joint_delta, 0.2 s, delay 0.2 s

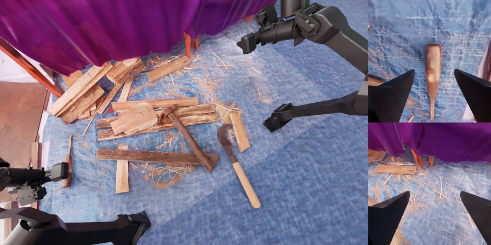R joints 1 69 73 -44 1 -1, 350 -385 270, 76 -1 -65, 1 -100 2, 86. L joints 30 119 98 -71 0 -133, 343 580 64, -3 -1 -100, 30 95 -2, 65. Camera 56 134 666, 30 -20 -93, -56 -83 0

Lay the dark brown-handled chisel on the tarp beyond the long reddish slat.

L500503486516500500501
